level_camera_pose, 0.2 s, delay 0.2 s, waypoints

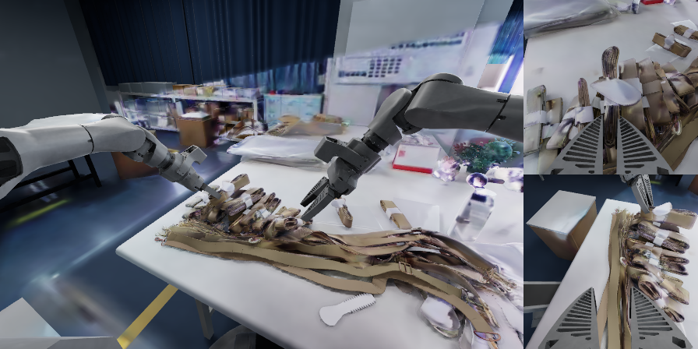R 125 370 496, -54 84 8, 16 0 99, 59. L -180 444 692, 46 78 43, 70 -3 -71, 20. Base. Camera 608, 0 46 89, 100 1 0
R531592374446584508516500599059 L455611423546578543570497429020 B500500500

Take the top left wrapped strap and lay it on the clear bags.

R531592374446584508515500599060 L455611423547577543570497429012 B499500500
